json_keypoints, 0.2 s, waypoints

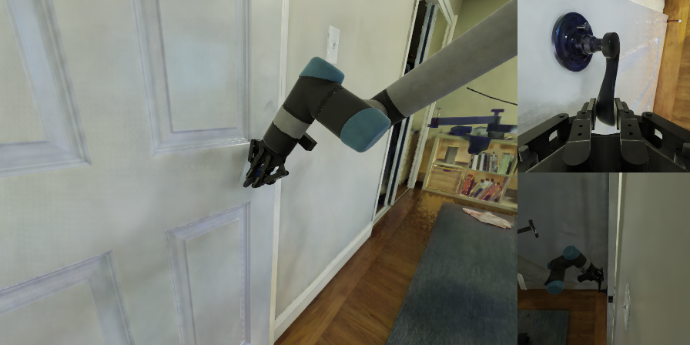R 752 135 150, 52 12 -85, -85 13 -51, 21. Camera 403 522 335, 62 -72 -31, -75 -66 1
{"arm": {"points": [689.2, 120.8, 251.7, 769.1, 132.7, 160.6, 734.0, 137.9, 139.8]}}

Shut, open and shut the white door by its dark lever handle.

{"arm": {"points": [704.9, 117.3, 252.0, 775.2, 132.5, 155.4, 757.8, 134.8, 145.2]}}
